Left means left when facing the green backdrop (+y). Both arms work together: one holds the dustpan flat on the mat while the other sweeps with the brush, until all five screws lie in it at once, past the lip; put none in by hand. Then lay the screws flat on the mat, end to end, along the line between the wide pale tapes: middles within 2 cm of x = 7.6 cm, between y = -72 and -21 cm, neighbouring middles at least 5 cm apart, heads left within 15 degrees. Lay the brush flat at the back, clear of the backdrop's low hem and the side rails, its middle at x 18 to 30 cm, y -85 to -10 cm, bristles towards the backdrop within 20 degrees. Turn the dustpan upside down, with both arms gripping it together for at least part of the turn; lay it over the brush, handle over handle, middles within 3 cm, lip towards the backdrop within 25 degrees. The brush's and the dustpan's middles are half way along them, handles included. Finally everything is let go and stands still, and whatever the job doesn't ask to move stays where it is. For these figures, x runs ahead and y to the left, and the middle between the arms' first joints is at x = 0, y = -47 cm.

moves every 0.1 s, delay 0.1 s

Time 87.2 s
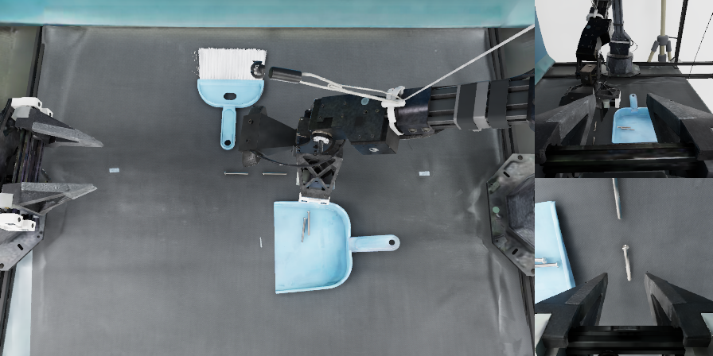C574 R515701308503600501523498597034 L448635288600496499499500400048

R487482475501543501500
R484489468501542501500
R484493467500542501500
R484495467500543501500
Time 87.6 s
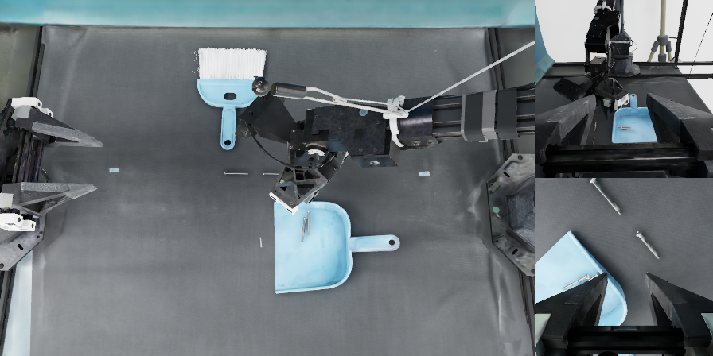C574 R512695300503600500572497569034 L448635288600496499499500400048

R485498468500544501500
R486501467500543500500
R488504467500543499500
R492507471500538498500
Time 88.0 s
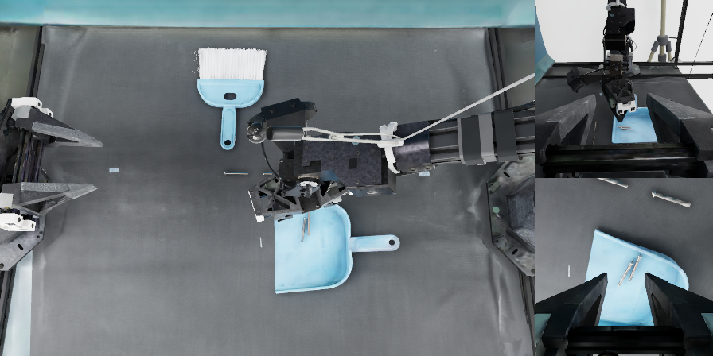C574 R507693289501600499598499518034 L448635288600496499499500400048

R496511475500534498500
R504517482501520499500
R510521487501509499500
R510519493
